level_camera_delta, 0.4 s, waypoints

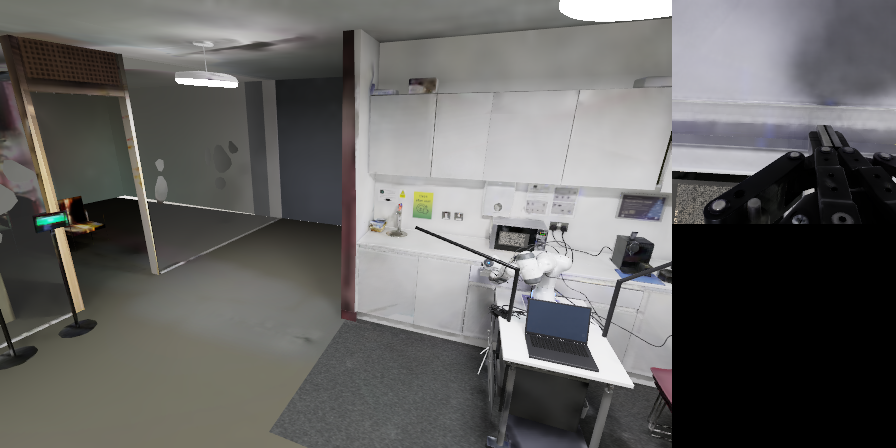R 1293 1192 2601, 41 44 80, -90 4 43, 0. Camera 1160, 0 30 95, 100 0 0

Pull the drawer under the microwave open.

R479514508506494503500
